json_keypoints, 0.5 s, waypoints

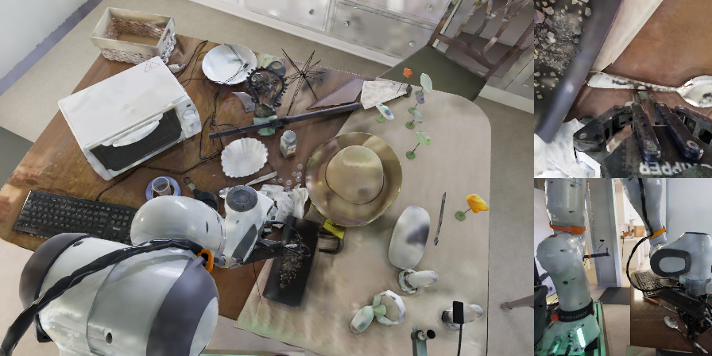R 385 -137 15, 1 -2 -100, -23 97 -2, 16. Camera 82 -193 1038, 46 1 -89, 3 -100 0
{"arm": {"points": [383.9, -134.6, 134.8, 389.0, -154.3, 15.2, 380.6, -119.3, 14.5]}}

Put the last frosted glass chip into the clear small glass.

{"arm": {"points": [387.9, -125.0, 206.2, 390.9, -136.9, 86.4, 386.3, -117.0, 86.1]}}
